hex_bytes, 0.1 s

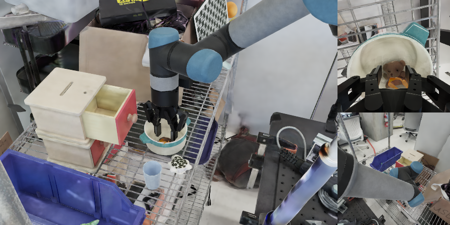R -8 701 687, 2 98 -18, 86 -11 -49, 42. Camera 741, 0 67 74, 100 0 0

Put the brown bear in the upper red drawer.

8077FC8368008008007FA
